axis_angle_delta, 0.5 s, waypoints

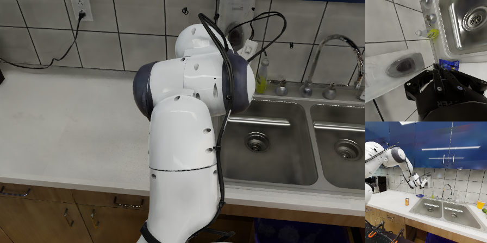R 834 -70 419, 70 -21 -68, -63 25 -73, 4. Camera -197 -7 1177, 69 7 -72, 9 -100 0

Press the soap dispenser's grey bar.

position: 3.5 -2.1 -0.8; rotation: 0.72 -0.68 0.10 11.9; gripper: 0.0
